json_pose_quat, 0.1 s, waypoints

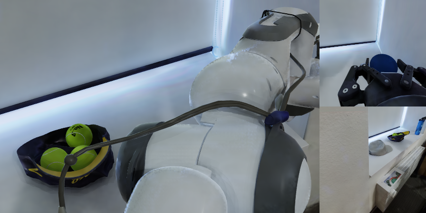R 739 -545 210, 88 -7 -46, -8 -100 -1, 85. Camera -123 -2 919, 73 -24 -64, -32 -95 0
{"arm": {"position": [0.739, -0.545, 0.210], "rotation": [0.019, 0.855, -0.037, 0.517], "gripper": 0.085}}

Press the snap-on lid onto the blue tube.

{"arm": {"position": [0.726, -0.544, 0.235], "rotation": [0.020, 0.857, -0.036, 0.514], "gripper": 0.088}}
